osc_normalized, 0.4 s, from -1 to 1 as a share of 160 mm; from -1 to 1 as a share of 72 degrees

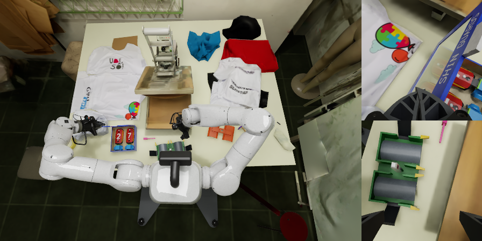R 280 -11 256, -8 29 -95, 95 30 1, 77. L 323 501 225, 33 -47 -82, -82 -58 0, 0. Camera -15 -31 1343, 32 2 -95, 2 -100 -1

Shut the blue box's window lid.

[0.000, 0.000, 0.000, 0.000, 0.000, 0.000, -0.73, -0.146, -0.013, -0.044, 0.000, 0.000, 0.000, 1.00]
